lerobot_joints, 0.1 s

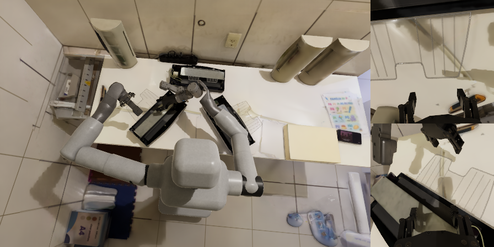R joints 60 0 -57 -62 28 40 57, 411 238 138, -19 84 -52, 97 8 -22, 58. L joints -109 77 113 -100 12 -14 -75, 433 429 109, 24 12 -96, -77 63 -11, 72. Camera -12 48 1175, 30 1 -95, 10 -100 2
{"right_j1.pos": 59.6, "right_j2.pos": 0.1, "right_j3.pos": -57.5, "right_j4.pos": -62.4, "right_j5.pos": 28.4, "right_j6.pos": 40.1, "right_j7.pos": 56.9, "right_grip.pos": 80, "left_j1.pos": -109.3, "left_j2.pos": 77.3, "left_j3.pos": 112.5, "left_j4.pos": -100.0, "left_j5.pos": 12.2, "left_j6.pos": -14.1, "left_j7.pos": -75.4, "left_grip.pos": 99}

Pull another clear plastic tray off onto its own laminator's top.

{"right_j1.pos": 60.5, "right_j2.pos": -1.6, "right_j3.pos": -58.4, "right_j4.pos": -59.4, "right_j5.pos": 28.3, "right_j6.pos": 39.4, "right_j7.pos": 57.9, "right_grip.pos": 80, "left_j1.pos": -109.3, "left_j2.pos": 78.2, "left_j3.pos": 112.9, "left_j4.pos": -101.0, "left_j5.pos": 12.5, "left_j6.pos": -12.1, "left_j7.pos": -76.5, "left_grip.pos": 100}
